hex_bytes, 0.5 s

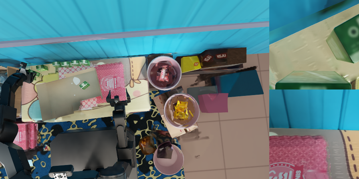R -109 1206 97, -8 34 94, 100 -3 9, 99. L -721 1321 235, 16 87 47, 95 0 -33, 47. Camera 1377, -1 100 9, 100 1 0

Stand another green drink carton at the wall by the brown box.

8008008008008008000298587FE78B83480E7BD960
